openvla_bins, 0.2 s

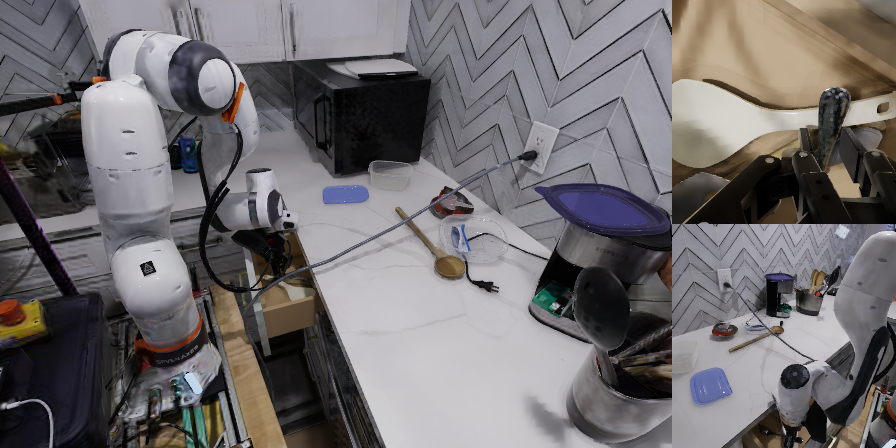R -181 157 1053, 7 88 47, -74 -27 61, 27. Camera 582, -1 -82 -57

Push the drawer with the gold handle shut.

129 127 128 128 129 126 78
